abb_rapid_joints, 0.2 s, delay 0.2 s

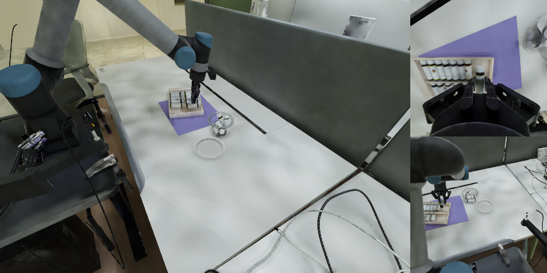R joints -197 -53 96 -122 -89 5, 606 -44 85, -18 7 -98, -38 -93 0, 22. Camera 218 -810 583, 38 64 -66, 86 -51 0
MoveAbsJ [-197.2,-53.2,96.1,-121.9,-89.3,5.0], vmax, fine, tool0;
g_MoveTo 21.9;

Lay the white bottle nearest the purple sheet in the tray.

MoveAbsJ [-197.3,-50.5,96.6,-125.1,-89.3,4.8], vmax, fine, tool0;
g_MoveTo 10.3;
